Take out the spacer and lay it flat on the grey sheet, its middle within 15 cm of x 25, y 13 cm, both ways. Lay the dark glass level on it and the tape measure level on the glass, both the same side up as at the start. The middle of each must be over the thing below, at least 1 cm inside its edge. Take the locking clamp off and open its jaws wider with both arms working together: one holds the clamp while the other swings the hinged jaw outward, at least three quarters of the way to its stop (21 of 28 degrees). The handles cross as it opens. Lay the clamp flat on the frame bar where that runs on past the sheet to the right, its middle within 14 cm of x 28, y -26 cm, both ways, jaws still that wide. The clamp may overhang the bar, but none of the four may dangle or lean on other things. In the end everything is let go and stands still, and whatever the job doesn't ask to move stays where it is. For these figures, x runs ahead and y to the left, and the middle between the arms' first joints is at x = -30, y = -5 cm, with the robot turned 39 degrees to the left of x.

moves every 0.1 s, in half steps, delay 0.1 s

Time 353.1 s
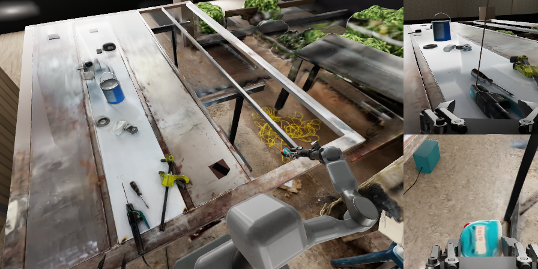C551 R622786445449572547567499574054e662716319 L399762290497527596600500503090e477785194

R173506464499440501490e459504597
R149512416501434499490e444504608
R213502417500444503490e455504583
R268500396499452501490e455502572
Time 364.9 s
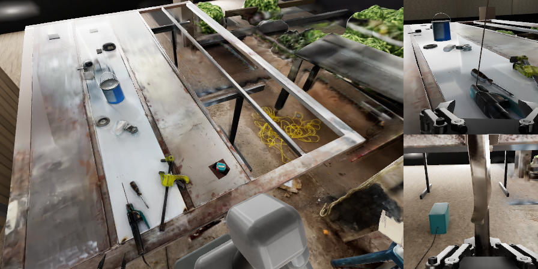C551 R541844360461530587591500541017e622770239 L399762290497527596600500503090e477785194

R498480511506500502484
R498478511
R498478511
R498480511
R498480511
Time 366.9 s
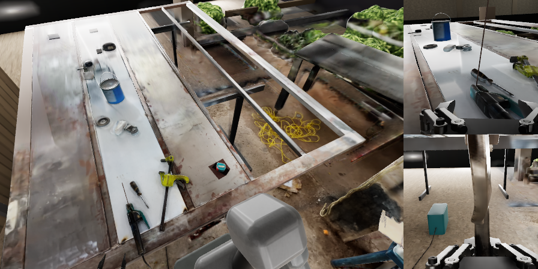C551 R540852362461527588591500541017e618776243 L399762290497527596600500503090e477785194

hold
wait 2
R514504496498504496490e502494494
R556512482495510485490e513474479
R613518463490516469490e527444460
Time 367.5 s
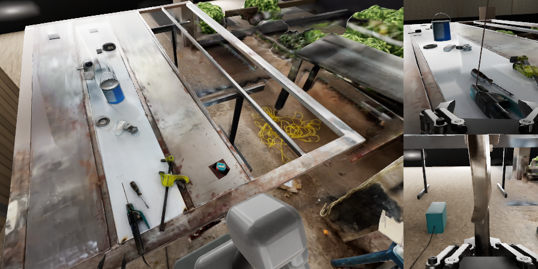C551 R544853361464530589592497538017e620772240 L399762290497527596600500503090e477785194

R668512446487522454490e538416445
R711488433489528443490e545390441
R734452426492528434490e548370443
R738414425496526427490e545356449
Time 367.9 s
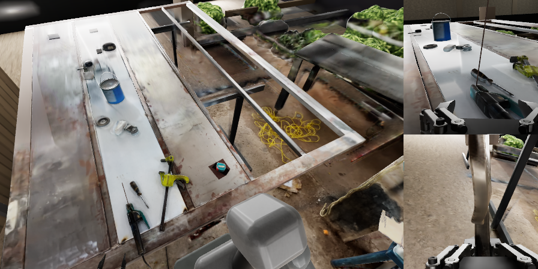C551 R583851349496544590590463522017e626754231 L399762290497527596600500503090e477785194

R727372434501524423490e537350461
R695342446505518425490e531350474
R655326461507512429490e523360486
R613334475509506439490e517376496
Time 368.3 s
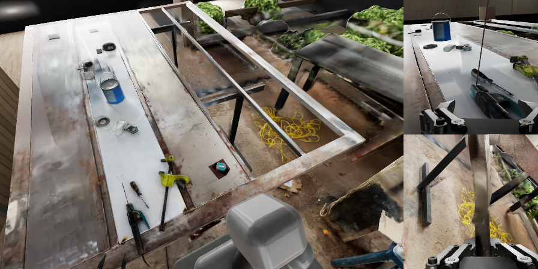C551 R623822338531534589561421509017e633728225 L399762290497527596600500503090e477785194

R574362486509502454490e511404502
R542412492505502470490e507440504
R520460496502500486490e503474503
R508486499
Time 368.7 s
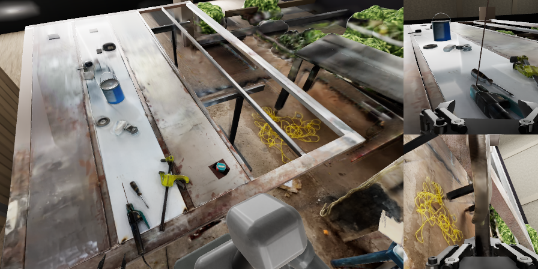C551 R632804337537524590544410505017e634714224 L399762290497527596600500503090e477785194

R507492501
R507492501
R507492501
R506492500
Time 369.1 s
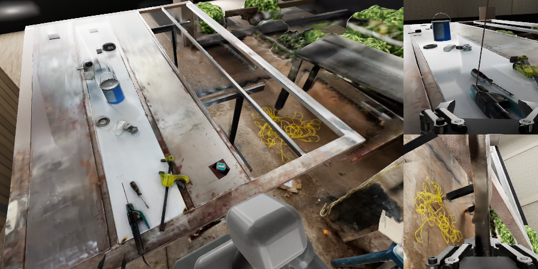C551 R632804337537523590543410505017e634713224 L399762290497527596600500503090e477785194

R504496501
hold
hold
R484492524503492500490e509508508
R436472590513464498490e536524532
